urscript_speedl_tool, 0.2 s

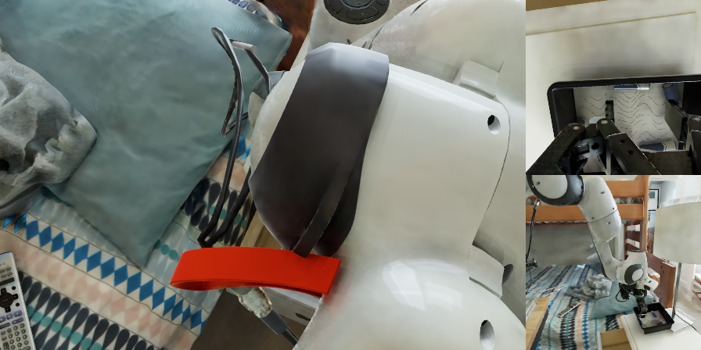R 99 899 489, 1 99 11, -87 -4 49, 52. Camera 1123, 0 91 41, 100 0 0

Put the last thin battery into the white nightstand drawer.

speedl(in_tool([0.019, -0.003, 0.063, 0.00, 0.00, 0.00]), a=5)
rq_move(105)
